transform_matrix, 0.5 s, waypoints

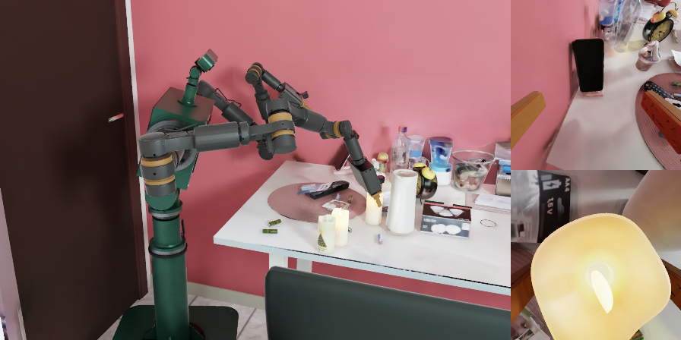R 732 -98 87, 41 8 -91, 20 -98 0, 71. L 539 398 266, 78 0 -62, -2 -100 -2, 72. Base. Camera 376 -1813 812, -3 94 -34, 100 3 0
right matrix: 0.892 0.199 0.407 0.732 0.182 -0.980 0.081 -0.098 0.415 0.002 -0.910 0.087; gripper: 0.071
left matrix: 0.623 -0.016 0.782 0.539 -0.022 -1.000 -0.003 0.398 0.782 -0.015 -0.623 0.266; gripper: 0.072
base: 0.000 0.000 0.000

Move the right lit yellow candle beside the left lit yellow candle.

right matrix: 0.888 0.203 0.412 0.705 0.186 -0.979 0.083 -0.103 0.420 0.003 -0.908 0.154; gripper: 0.072
left matrix: 0.624 -0.016 0.781 0.539 -0.021 -1.000 -0.004 0.398 0.781 -0.014 -0.624 0.266
